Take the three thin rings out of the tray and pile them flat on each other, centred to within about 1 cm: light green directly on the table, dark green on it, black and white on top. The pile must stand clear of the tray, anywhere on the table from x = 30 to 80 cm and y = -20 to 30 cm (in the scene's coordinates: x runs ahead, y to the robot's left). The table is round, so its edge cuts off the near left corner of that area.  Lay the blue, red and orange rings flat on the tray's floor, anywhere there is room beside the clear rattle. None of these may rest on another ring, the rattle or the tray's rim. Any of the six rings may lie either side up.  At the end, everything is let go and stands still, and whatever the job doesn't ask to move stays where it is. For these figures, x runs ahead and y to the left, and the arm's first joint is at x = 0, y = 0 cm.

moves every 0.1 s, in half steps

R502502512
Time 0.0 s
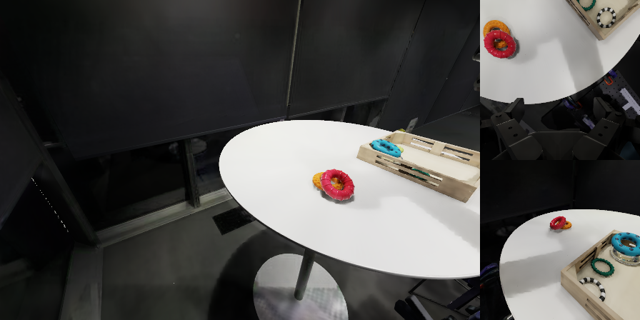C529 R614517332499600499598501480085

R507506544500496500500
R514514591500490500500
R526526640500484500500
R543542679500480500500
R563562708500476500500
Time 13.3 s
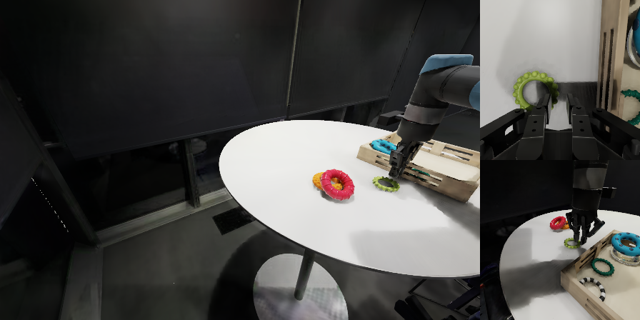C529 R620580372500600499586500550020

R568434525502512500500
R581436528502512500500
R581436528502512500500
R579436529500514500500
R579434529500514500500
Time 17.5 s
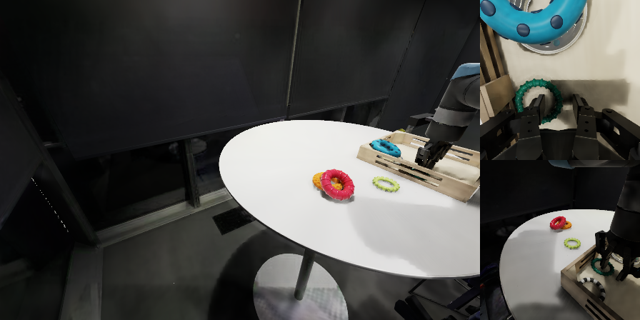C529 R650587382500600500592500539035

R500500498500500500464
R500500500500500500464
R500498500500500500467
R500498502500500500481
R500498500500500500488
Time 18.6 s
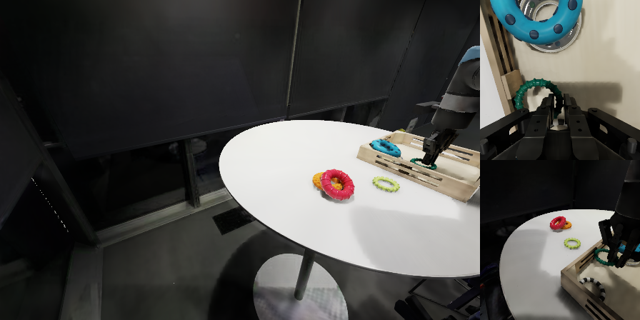C529 R650575382500600500592500539012

R485384497500480500490
R470386494500474500490
R463386491502474500490
R470426494502482500490
R487466498502492500490
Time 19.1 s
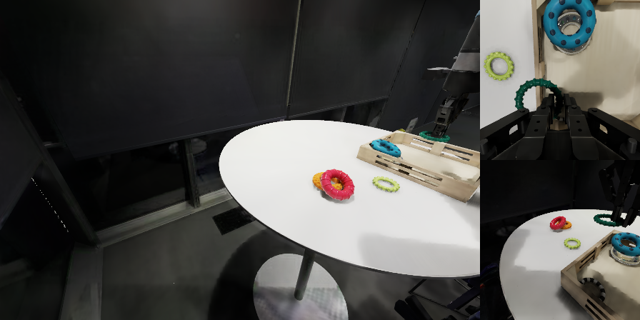C529 R645553380500600500584500554012

R498496500
hold
hold
hold
R482516500500494500490
R438562496500482500490
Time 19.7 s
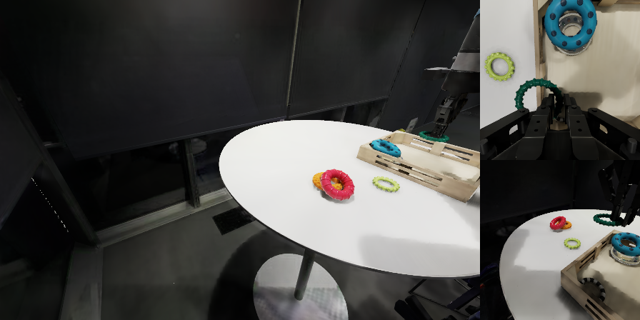C529 R643555380500600500583500555012

R385616485500466500490
R350648465498456500490
R357644448498456500490
R398604451498468500490
R451552471500486500490
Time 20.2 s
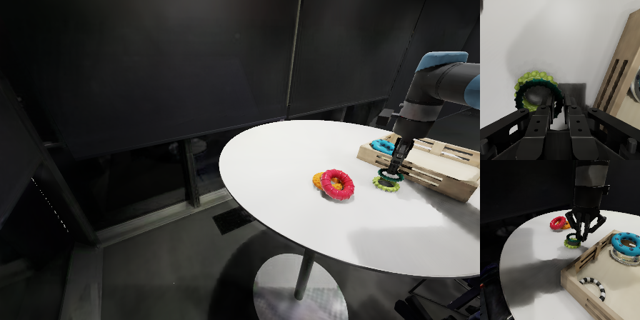C529 R616581373500600500565500576012

R486516491
R498506498
R499506496
R499504496
hold
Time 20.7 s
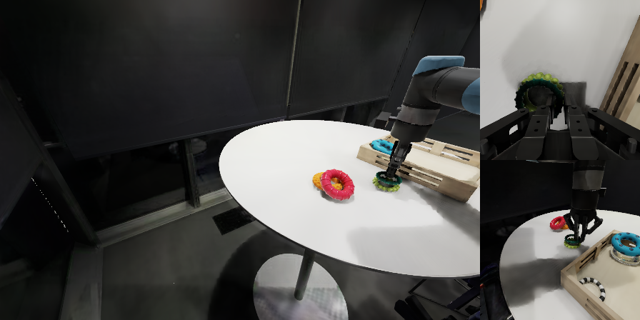C529 R615582372500600500565500576012

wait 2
R500502500
R500504502
R500506502
R500506500
R500506500
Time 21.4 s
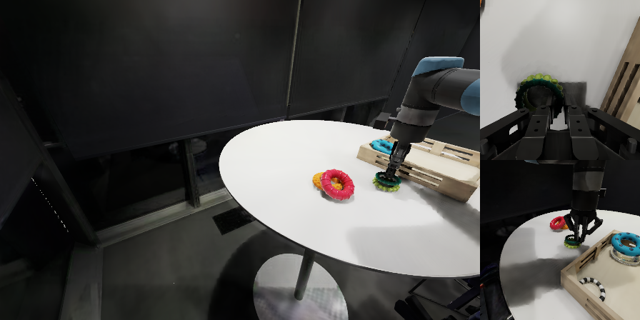C529 R615583372500600501565500576012

R500508500
R500508500
R500508500
R502508500
R502508500
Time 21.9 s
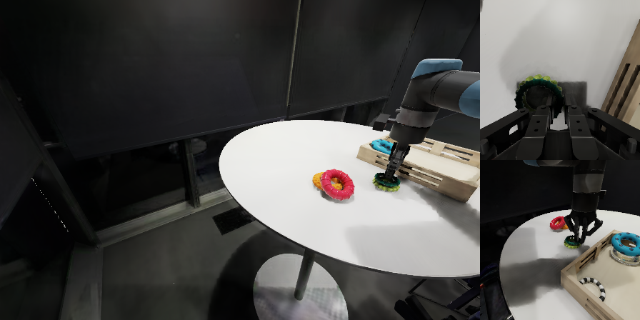C529 R615584373500600501565500576012

R502506498
hold
hold
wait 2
R500502500500500500514
R500500500500500500507
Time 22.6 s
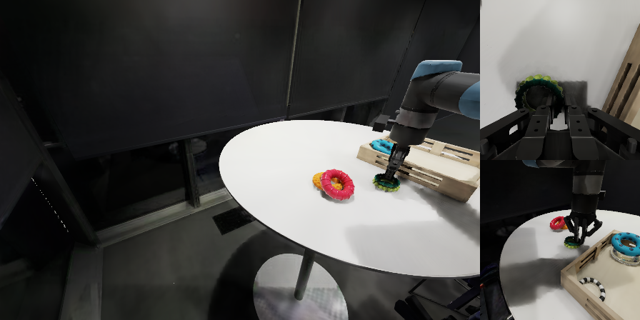C529 R615584372500600500565500576016

R500500500500500500507
hold
R500488500
R500476500
R518450500
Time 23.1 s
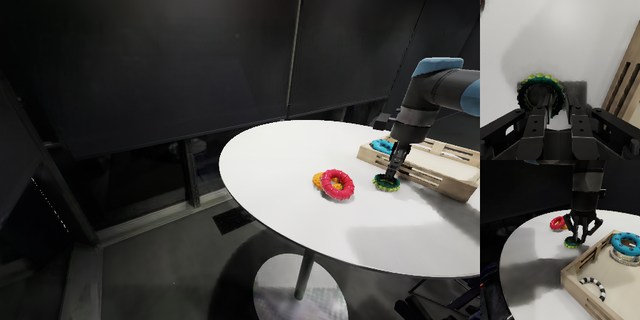C529 R616582372500600500565500576019

R536434499
R569420496
R587420495
R601420496
R601420496
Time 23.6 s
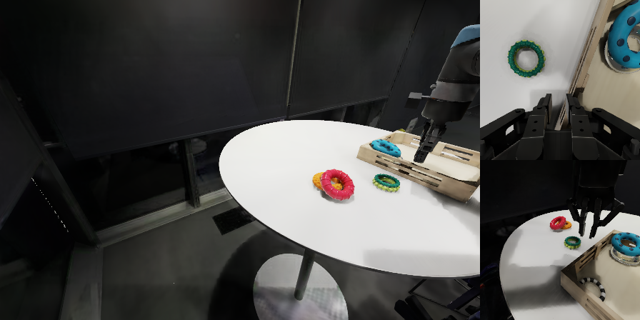C529 R632566370500600500564500576019

R565446497
R529472500
R500494502
R500494502
R500494502
R500496502
hold
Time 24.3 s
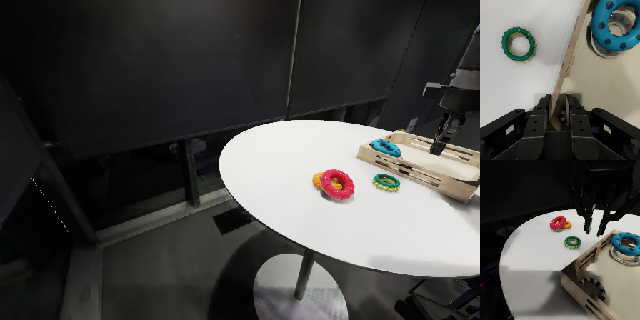C529 R638562370500600500565500576019

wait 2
R531528504
R600592502
R659646490
R646638476
R578574480
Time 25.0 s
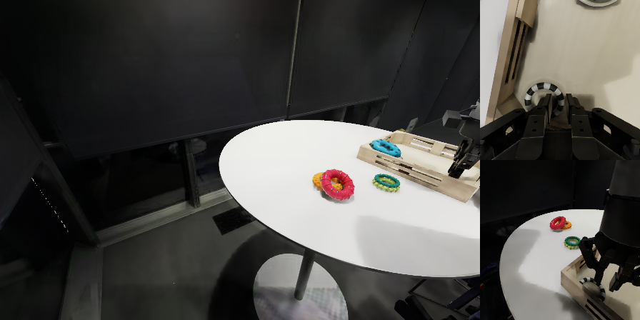C529 R661582369500600501565499576019

R521524492
R500504498
R500504498
R500504498
R500504498
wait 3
R500504498498500500517
R500506498498500500517
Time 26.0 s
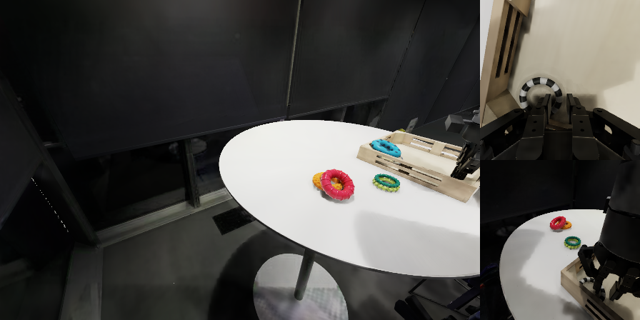C529 R662584368500600500565500576027

R500508500500500500515
R500506502
R500506500
R500504500
R500506500
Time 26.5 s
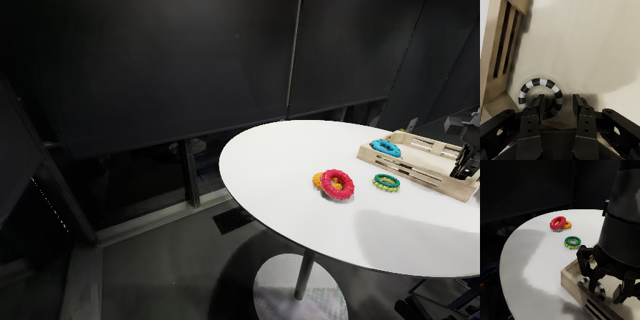C529 R662585368500600500565500576036

R500506500
R500506500
R500506500
R500506500
R500506500
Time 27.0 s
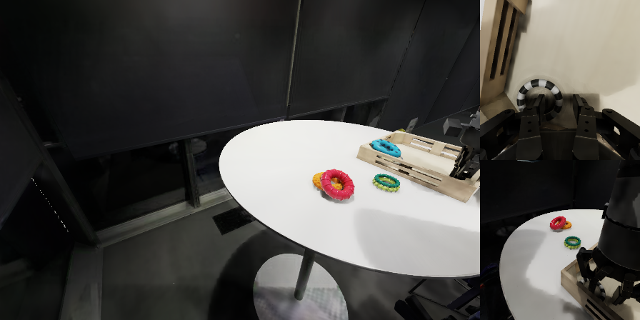C529 R662587368500600500565500576036

R500506500
hold
hold
hold
hold
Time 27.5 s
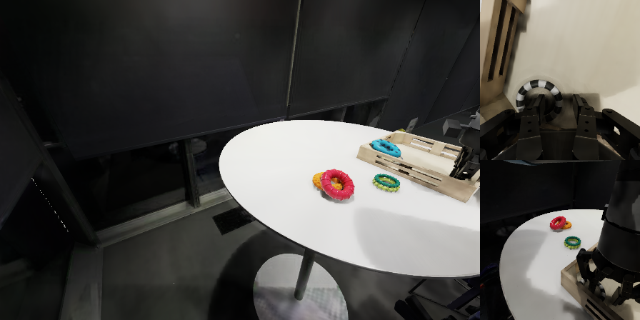C529 R662587368500600500565500576036

R500500498500500500464
R500500498500500500464
R500498500500500500466
R500498502500500500481
R500498500500500500489
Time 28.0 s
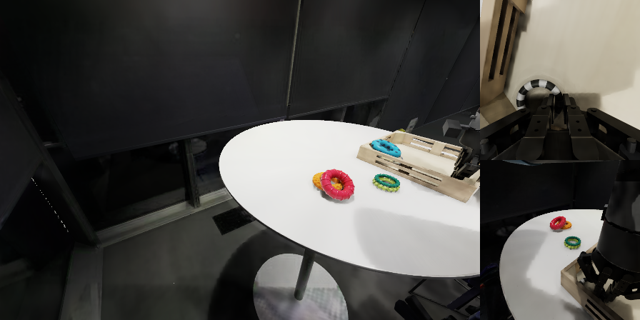C529 R662587368500600500565500576011

R500498500500500500489
R500486500500500500489
R500476502
R500434502
R500400502
R482390504502492500490
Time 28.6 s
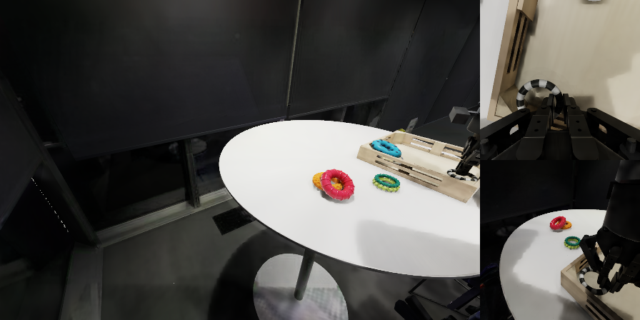C529 R662575368500600500564500577011

R462408506500482500490
R428420508500476500490
R409418512500474500490
R431446510502484500490
R469476506502492500490
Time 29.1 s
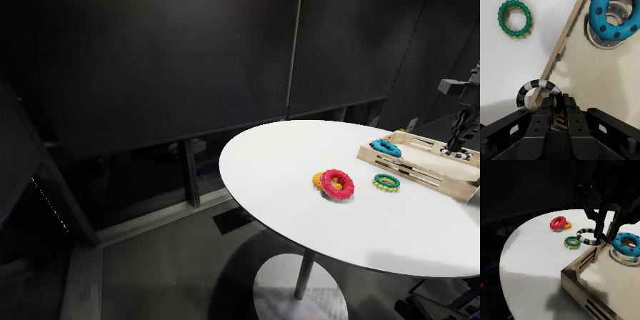C529 R648560370500600500552500585011

R498498500
hold
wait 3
R481510506
R434540517
R373576526
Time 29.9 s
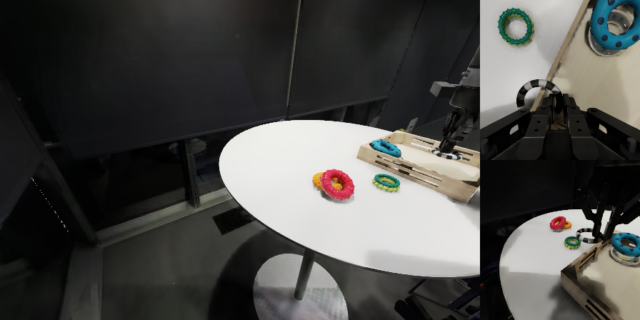C529 R641563372500600501552500585011

R331602522
R332602508
R377578496
R440540494
R483514497
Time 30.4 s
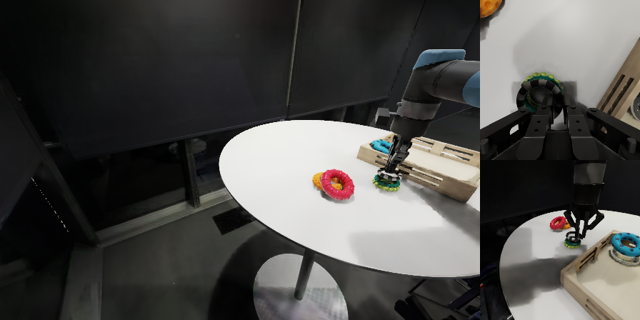C529 R614579373500600501552500585011

hold
hold
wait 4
R500504500
R500506500
R500506500
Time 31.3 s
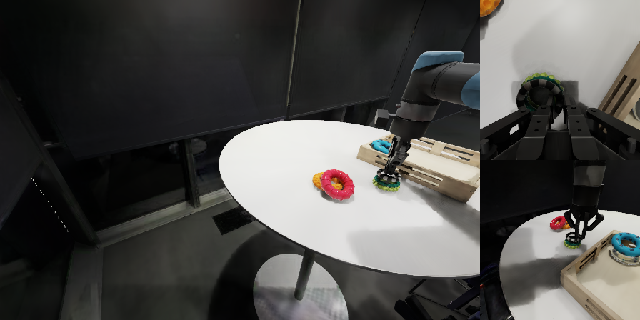C529 R614580373500600500552500585011

R500506500
R500506498
R500506498
R500504500
R500504500
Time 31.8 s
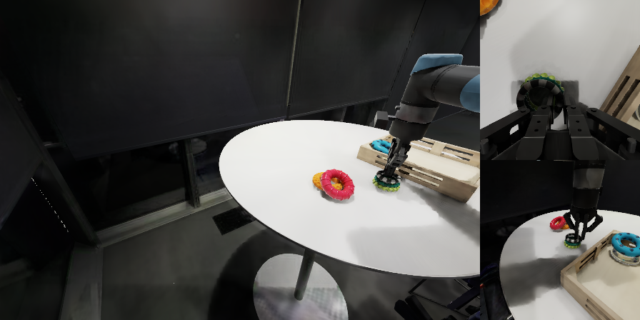C529 R614581373500600500552500585011

hold
hold
hold
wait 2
R500500502500500500514
R500500502500500500507
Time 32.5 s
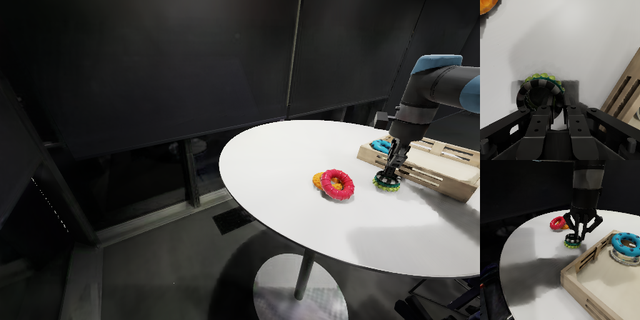C529 R614582373500600500552500585015

R500500502500500500507
hold
R500486500
R500476500
R485454497515496503500
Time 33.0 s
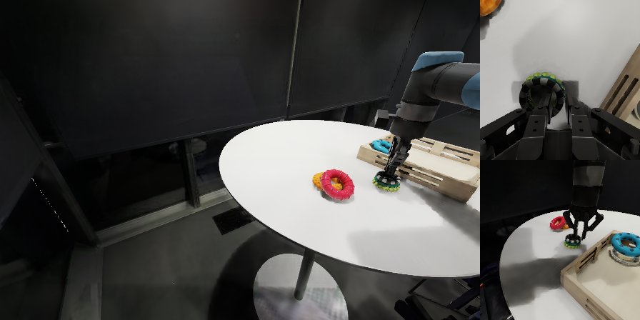C529 R614579373500600501552500586018

R470440494530490506500
R442428483542486508500
R424430479542486508500
R442456483526492505500
R474480491511496504500
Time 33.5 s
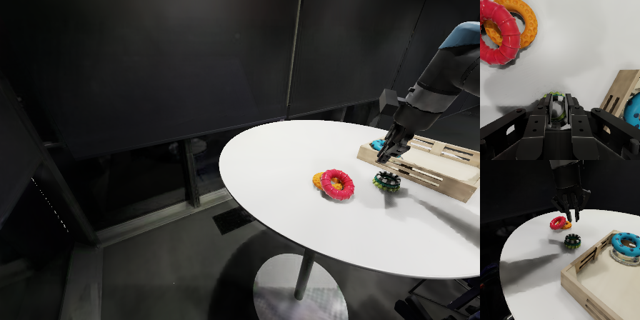C529 R602567370494597525545480587018

hold
hold
hold
hold
R490502500502500500500
R457510499510498500500
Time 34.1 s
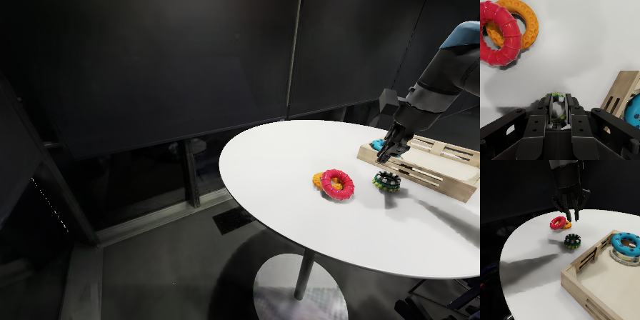C529 R601567370493596527545479587018

R415522493518494500500
R381530479525490503500
R373530469526490507500
R386524462522492508500
R422516469514496507500
